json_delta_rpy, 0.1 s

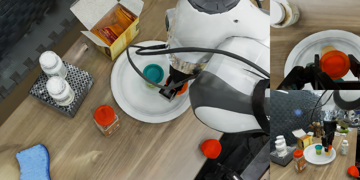R 465 116 64, -2 2 -100, -16 99 3, 51. Camera 361 354 736, 23 -23 -95, -69 -72 0

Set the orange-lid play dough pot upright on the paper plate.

{"arm": {"position": {"x": 0.1, "y": -0.2, "z": -2.2}, "grip": 0.14}}
